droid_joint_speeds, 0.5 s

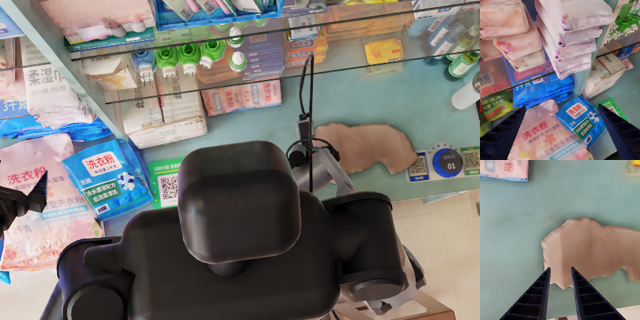R joints 12 -20 25 -114 10 73 -64, 235 -251 103, 37 -17 -91, 2 -98 19, 31. L joints 51 43 43 -125 110 48 145, 253 406 396, 76 -33 -56, -39 -92 2, 103. Camera -5 -16 1628, 16 -3 -99, -15 -99 0

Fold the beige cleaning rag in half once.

[-0.08, -0.04, 0.08, 0.09, -0.01, 0.03, 0.12, 0.71, 0.00, 0.00, 0.00, 0.00, 0.00, 0.00, 0.00, 0.00]
